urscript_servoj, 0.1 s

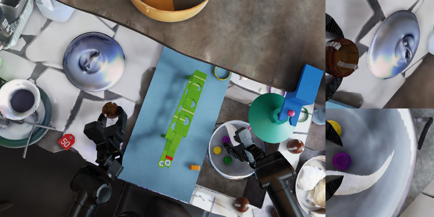R joints -21 -31 47 -95 -17 61 17, 401 -132 62, 24 29 -93, 76 -65 0, 47. L joints 46 23 16 -134 69 13 38, 328 396 246, 75 26 -60, 56 -73 39, 60. Camera 217 299 1380, 16 -7 -98, 33 -94 12
servoj([-0.3592, -0.5411, 0.8239, -1.6582, -0.3053, 1.0658, 0.3043]) # right
rq_move(128) # right
servoj([0.7993, 0.4051, 0.2865, -2.3389, 1.2121, 0.2344, 0.6622]) # left
rq_move(93) # left

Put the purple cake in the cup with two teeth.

servoj([-0.3616, -0.5299, 0.8306, -1.6333, -0.2974, 1.0515, 0.3050]) # right
rq_move(205) # left
